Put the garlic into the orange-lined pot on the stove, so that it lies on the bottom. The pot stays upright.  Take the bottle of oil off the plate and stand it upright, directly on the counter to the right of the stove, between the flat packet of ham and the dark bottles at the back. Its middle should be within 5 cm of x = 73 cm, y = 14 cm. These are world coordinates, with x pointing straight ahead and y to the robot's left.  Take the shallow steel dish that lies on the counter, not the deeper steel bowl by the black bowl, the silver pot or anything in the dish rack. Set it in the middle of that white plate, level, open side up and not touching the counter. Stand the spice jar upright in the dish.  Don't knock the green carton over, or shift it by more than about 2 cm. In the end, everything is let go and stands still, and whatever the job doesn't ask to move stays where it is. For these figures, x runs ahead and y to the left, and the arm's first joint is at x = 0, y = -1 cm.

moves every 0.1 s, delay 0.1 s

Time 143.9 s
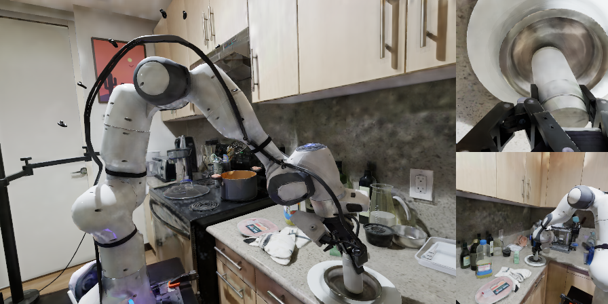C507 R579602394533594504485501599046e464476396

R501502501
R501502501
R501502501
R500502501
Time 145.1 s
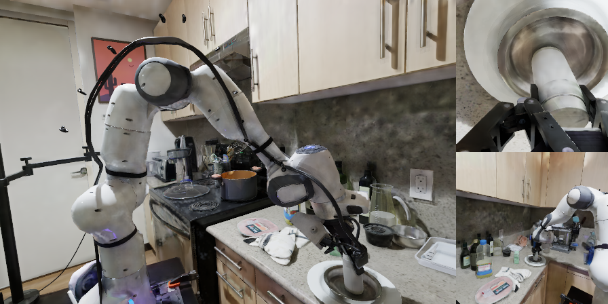C507 R580603395534594506484500599049e465476396

R500499500500500501518
R500499500500500501508
hold
hold
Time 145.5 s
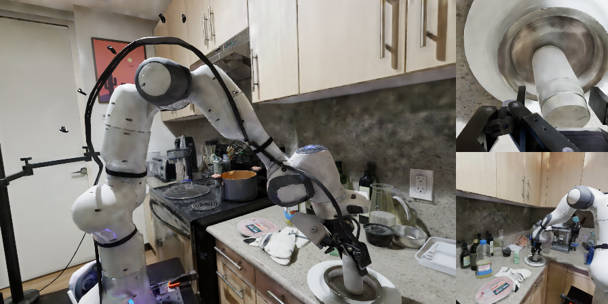C507 R580603395534594506484500599070e465476396

hold
hold
hold
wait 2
R496491499
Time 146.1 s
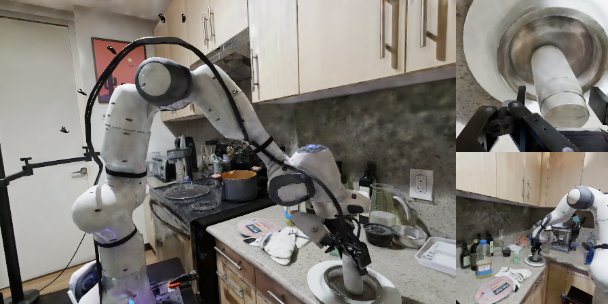C507 R580603395533594506484500599070e465476396

R493481498
R487466497499500500510
R482454496499500499510
R475444496499501499514
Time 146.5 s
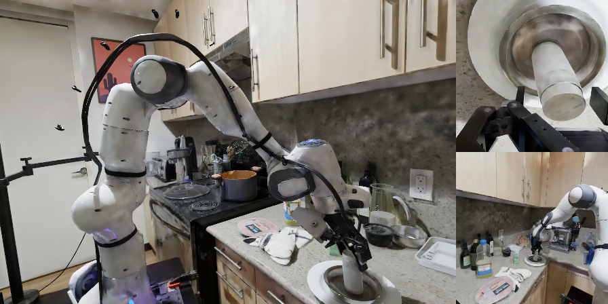C507 R580598394533594506483499599076e461474396

R469438497500501500506
R469446499500501500507
R471455499
R478475500
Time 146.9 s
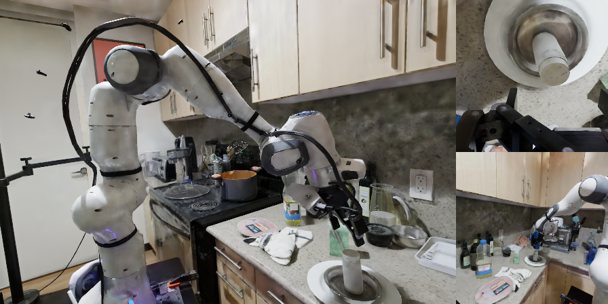C507 R576582393533594506483499599086e450469396

R484491500
R489501501
R492505501
R494505501
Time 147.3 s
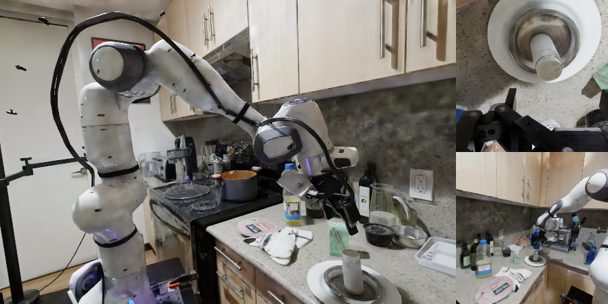C507 R571575393533594507483499599088e442467396

R496502501
hold
R500498500
R502498499
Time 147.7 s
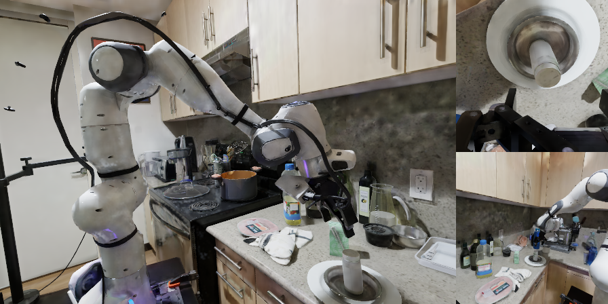C507 R570576393532594506484499599088e442467396

R502499499
hold
hold
hold
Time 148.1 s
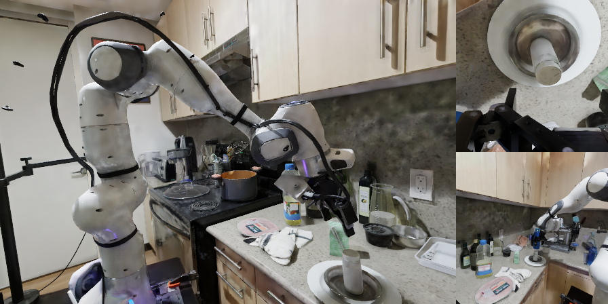C507 R570576393534594506484500599088e442467396

hold
hold
hold
hold
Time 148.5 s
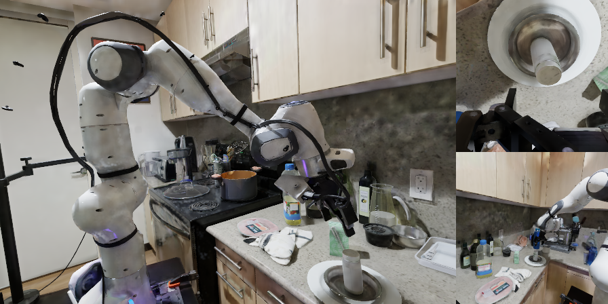C507 R570576393534594506484500599088e442467396

hold
hold
hold
hold
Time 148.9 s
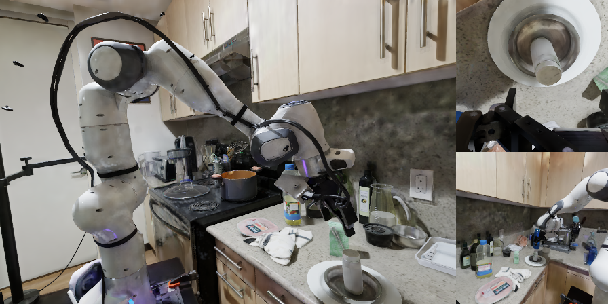C507 R570576393534594506484500599088e442467396

hold
hold
hold
